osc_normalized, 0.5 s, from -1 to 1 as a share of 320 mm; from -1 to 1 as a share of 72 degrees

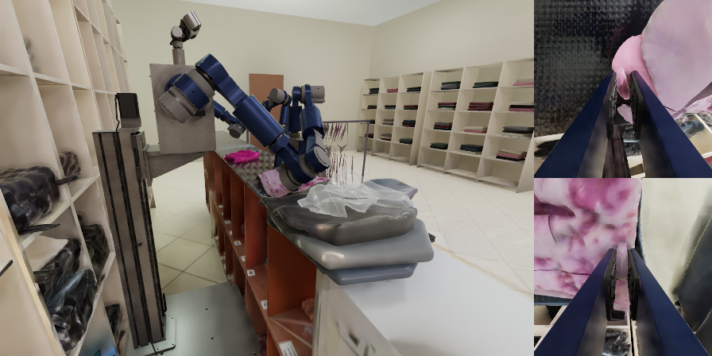R 326 -254 49, 1 0 -100, 0 -100 0, 9. L 385 26 56, -23 -23 -94, 8 -97 22, 11. Camera -55 -997 320, 34 90 -28, 94 -35 0

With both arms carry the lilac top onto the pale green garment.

[-0.001, -0.003, -0.026, 0.000, 0.000, 0.000, 1.00, 0.000, 0.003, -0.025, 0.000, 0.000, 0.000, 1.00]
